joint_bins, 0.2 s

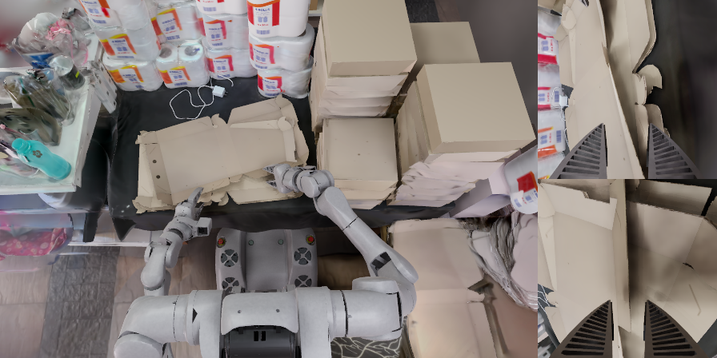R joints -76 -34 -35 -108 138 14 -55, 510 -22 56, 41 45 -79, -81 -21 -54, 42. L joints 123 6 -12 -125 75 -17 -38, 426 235 64, 74 -18 -64, -64 7 -76, 55. Camera -4 -19 1359, 36 0 -93, -3 -100 -1

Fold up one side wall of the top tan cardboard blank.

135 131 123 139 129 126 131 92 127 128 128 130 128 128 129 119
